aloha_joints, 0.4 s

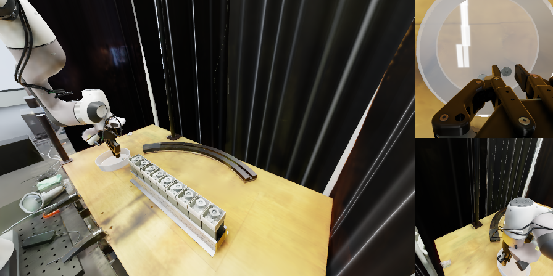R joints 25 31 9 -128 -16 159 46, 426 316 32, 0 0 -100, -4 100 0, 28. Camera 250 -518 501, 65 58 -48, 66 -75 -2
[0.438, 0.545, 0.160, -2.241, -0.282, 2.767, 0.804, 0.31]

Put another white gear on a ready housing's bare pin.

[0.442, 0.567, 0.156, -2.225, -0.285, 2.775, 0.805, 0.31]
